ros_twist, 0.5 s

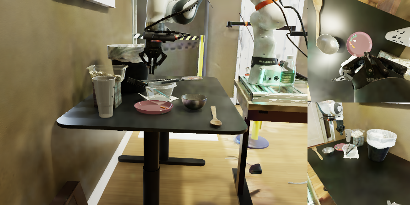R 550 298 186, 7 1 -100, 95 30 7, 10. Camera 328 1552 388, 16 -95 -27, -99 -17 0

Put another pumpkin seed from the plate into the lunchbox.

twist: {linear: {x: 0.109, y: -0.012, z: 0.054}, angular: {x: -0.01, y: -0.04, z: 0.23}}
gripper: {position: 0.000}
